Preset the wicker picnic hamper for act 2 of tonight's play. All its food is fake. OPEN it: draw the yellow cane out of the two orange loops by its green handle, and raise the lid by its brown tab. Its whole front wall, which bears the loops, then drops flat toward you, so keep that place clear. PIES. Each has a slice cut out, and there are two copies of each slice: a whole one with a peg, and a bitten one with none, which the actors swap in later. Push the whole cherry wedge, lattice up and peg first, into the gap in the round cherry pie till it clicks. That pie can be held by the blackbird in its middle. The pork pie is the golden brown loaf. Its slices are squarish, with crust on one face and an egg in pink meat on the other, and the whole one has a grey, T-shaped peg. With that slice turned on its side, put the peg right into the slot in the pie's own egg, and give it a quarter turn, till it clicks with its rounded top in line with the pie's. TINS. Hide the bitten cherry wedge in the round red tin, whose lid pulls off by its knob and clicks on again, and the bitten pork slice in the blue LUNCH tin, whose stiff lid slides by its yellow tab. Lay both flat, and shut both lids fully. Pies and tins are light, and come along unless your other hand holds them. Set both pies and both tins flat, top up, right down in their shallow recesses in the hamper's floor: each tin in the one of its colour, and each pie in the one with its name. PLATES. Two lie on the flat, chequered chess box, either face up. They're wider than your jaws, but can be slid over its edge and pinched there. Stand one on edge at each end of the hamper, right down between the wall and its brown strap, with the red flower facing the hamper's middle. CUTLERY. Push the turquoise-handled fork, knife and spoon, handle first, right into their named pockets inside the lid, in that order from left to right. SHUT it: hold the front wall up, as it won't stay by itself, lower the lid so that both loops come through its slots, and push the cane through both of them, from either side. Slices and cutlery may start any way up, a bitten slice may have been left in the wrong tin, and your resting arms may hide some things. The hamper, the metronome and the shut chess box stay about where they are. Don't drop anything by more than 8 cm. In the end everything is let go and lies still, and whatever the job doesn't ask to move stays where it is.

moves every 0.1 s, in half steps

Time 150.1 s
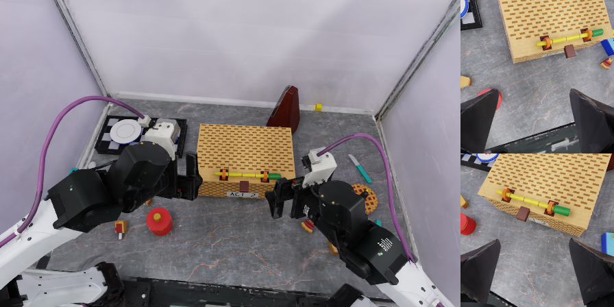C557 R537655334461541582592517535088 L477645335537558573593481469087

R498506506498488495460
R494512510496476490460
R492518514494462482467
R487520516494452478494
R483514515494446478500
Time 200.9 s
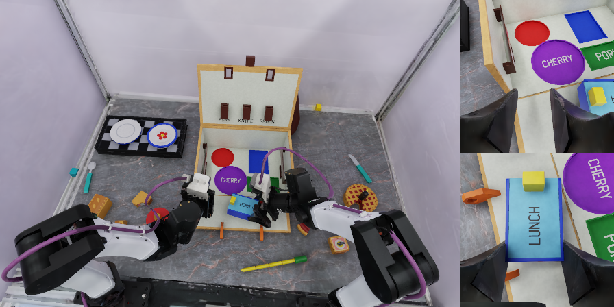C557 R521712343418553521528505596062 L487699352531525592595500468039

R495480513509500504490
R499488508506500502490
R500496504
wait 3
R501508503498504495490
R500516504498504490490
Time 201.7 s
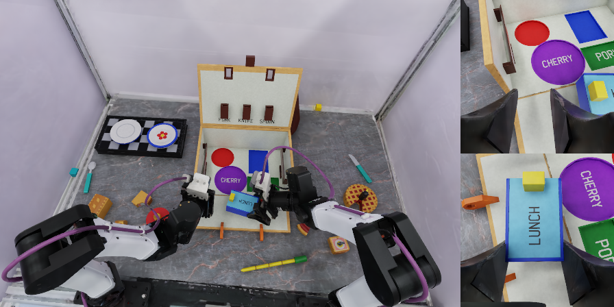C557 R520709344417551523527501596062 L487699352531525592595500468039

R500522504498504490490
R502528505498504490490
R506532507496506490490
R506532507496506490490
R505530509497506492490
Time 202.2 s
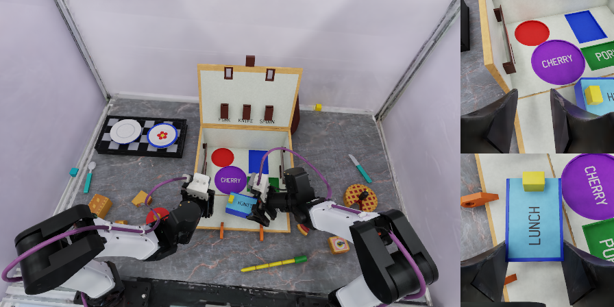C557 R519712344418553522527502596062 L487699352531525592595500468039

R503530508499504493490
R505532509500504494490
R505528509500504494490
R504522506500504496490
R506520502498504495490
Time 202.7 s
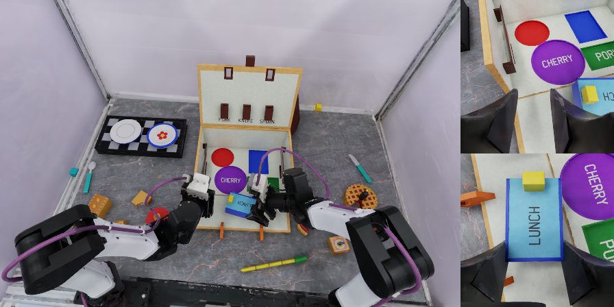C557 R519713344418553523527501596062 L487699352531525592595500468039

R506520502498504495490
R506522500498504495490
R506522500498504495490
R506520500496504494490
R505514498498504495490
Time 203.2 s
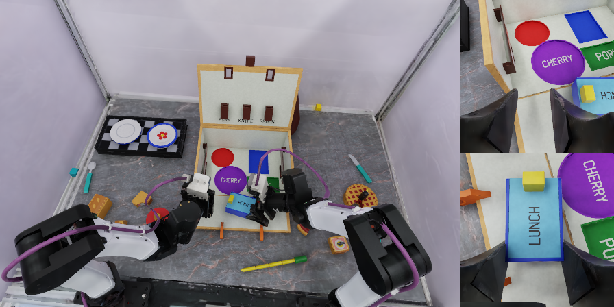C557 R520715345420555524529501596062 L487699352531525592595500468039

R503510497
R502506496
R502502496
hold
hold
L520490482
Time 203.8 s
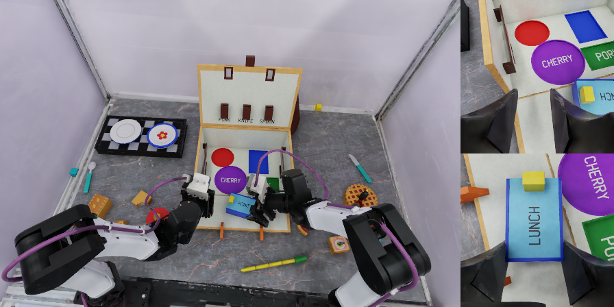C557 R520716345420556524529500596062 L487698352531525592595500468039

L541478463499498502500
L541478465
L550486452
L539500453496494500500
L533506457496492500500
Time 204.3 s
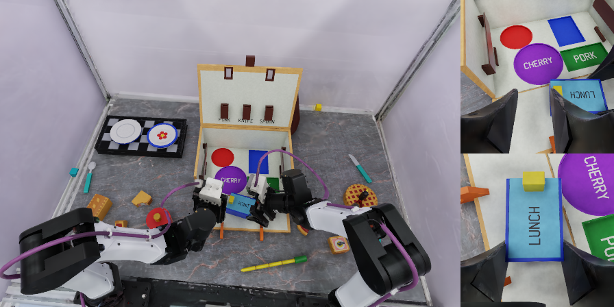C557 R520716345420555524529500596062 L497694346533523592594499467039

L534520460496496500500
L521530470497496503500
L518534473
L516524476
L514516488
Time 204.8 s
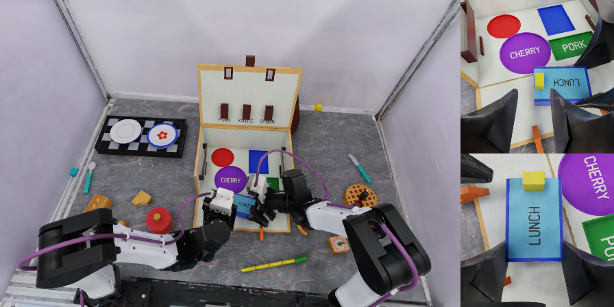C557 R520716345420555524529500596062 L502698341532525591594501467039

L510512498
L508514501
L508512501
L508506506
L510504508
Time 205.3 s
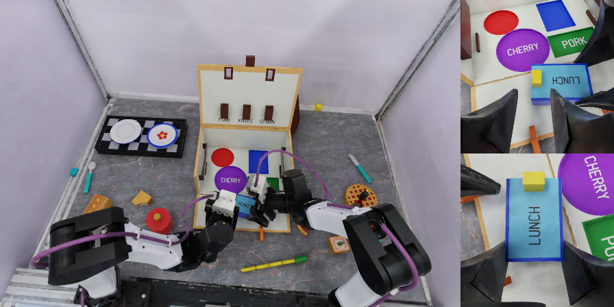C557 R520716345420556524529500596062 L503701341531526591595501467039

L509504510
L507504509
L505502504
L506500500
L505498498
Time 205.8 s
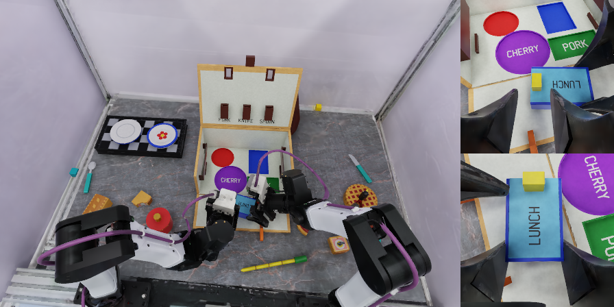C557 R520716345420556524529500596062 L504702343530525592595500469039

L505500498
L505500498
L505500498
L503502499
hold
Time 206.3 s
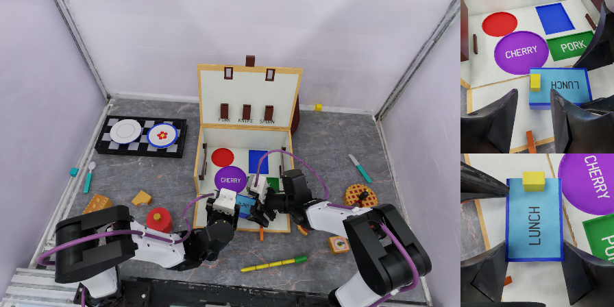C557 R520716345421556524529500596062 L504701343531525592595499468039

hold
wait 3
L501506503499500502500
L503508508
L506514516497500501500
L510516524
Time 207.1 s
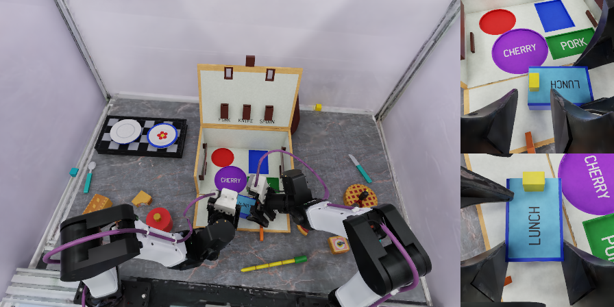C557 R520716345421556524529500596062 L505703343531526591595500468039

L507510520
L508510518
L506506516
L508506518500500500500
L506506518
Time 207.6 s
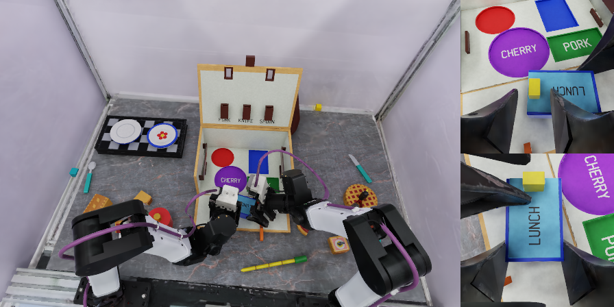C557 R520716345421556524529500596062 L506706347531527591595499468039

L506506516
L505506515
L505506515
L504502512
L501502507
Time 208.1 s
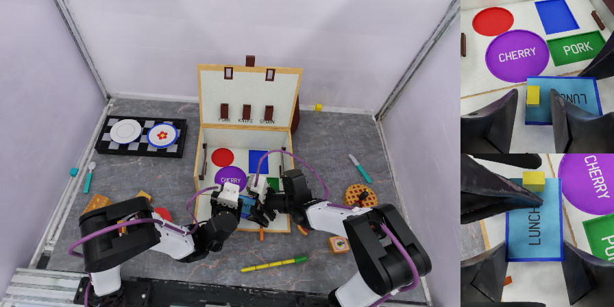C557 R520716345421556524529500596062 L507708350531527591595498469039

hold
hold
hold
L499502502500500504461
L497500501501500503461
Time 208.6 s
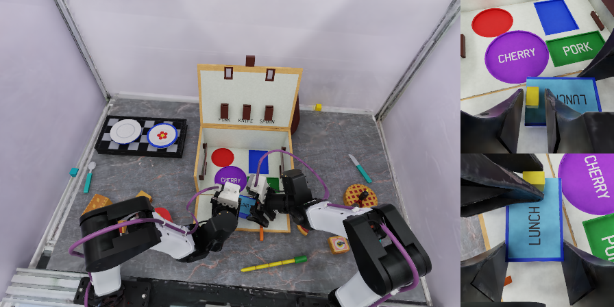C557 R520716345421556524529500596062 L507708350531527591595499468026

L497502501501500503475
L498502499499500502488
L498502499499500502488
L498502499499500502488
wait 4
L485500505
L469500511500502500490
L452500517
L433500522
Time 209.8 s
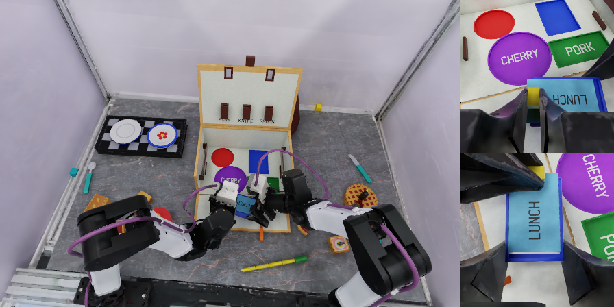C557 R520716345421556525530501595062 L505708351532527591594499466013

L444500516
L447500513
L452500512
L447502513
L450502510502496501490
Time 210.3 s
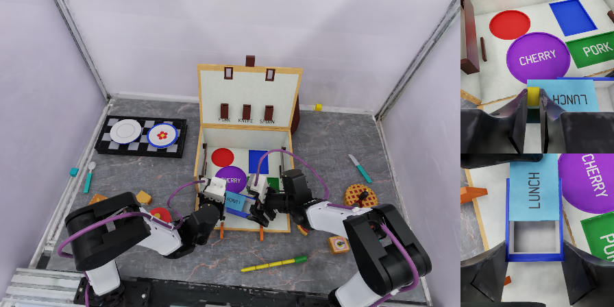C557 R520716345421556525531501595062 L497708354533527591594499466013

R499500497 L458502508
R499500497 L460502507
R499500497 L460502507
R497502497 L460502507
R499502497 L460502507
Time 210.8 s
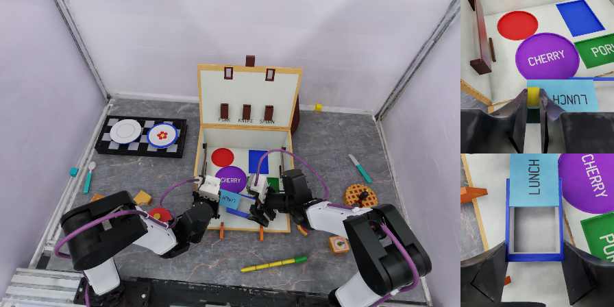C557 R520716345421556525531500595062 L494708355533526591594499466013

R499502497 L464502504
R499500497 L468502504
R499500497 L473502502
R499500497 L478502502
R497500497 L478502500
